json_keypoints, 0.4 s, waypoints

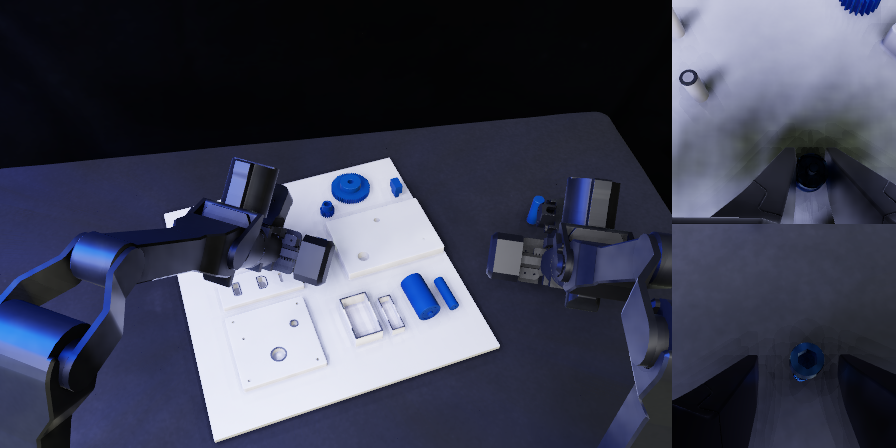R 375 -381 23, 60 -21 -78, -33 -94 0, 33. L 463 -4 24, 56 -32 -76, -49 -87 1, 10. Camera -109 -10 734, 65 -8 -76, -14 -99 -1
{"right": {"points": [303.9, -355.3, 116.5, 384.0, -355.7, 23.4, 366.6, -405.6, 23.6]}, "left": {"points": [395.3, 34.1, 115.5, 455.7, -17.2, 24.2, 470.1, 8.8, 24.0]}}

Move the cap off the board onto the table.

{"right": {"points": [303.4, -355.2, 118.9, 384.4, -356.3, 26.5, 366.9, -405.8, 26.8]}, "left": {"points": [395.1, 33.7, 115.5, 456.5, -15.7, 24.2, 468.7, 6.3, 24.0]}}
